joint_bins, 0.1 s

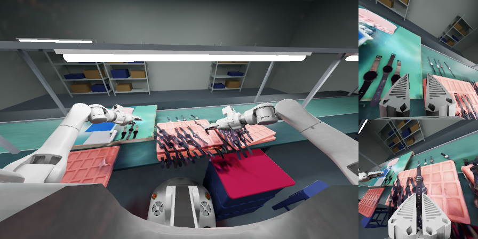R joints -68 -59 -10 -108 102 -61 -15, 324 -169 231, 52 55 -66, 32 -84 -44, 16. L joints 61 40 -3 -81 -80 61 19, 459 368 197, 73 -23 -64, 14 -87 47, 59. Base. Camera -231 25 669, 84 0 -55, 0 -100 1

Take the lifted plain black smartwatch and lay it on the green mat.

129 135 126 137 132 130 134 5 139 120 118 120 116 126 131 128 128 128 128
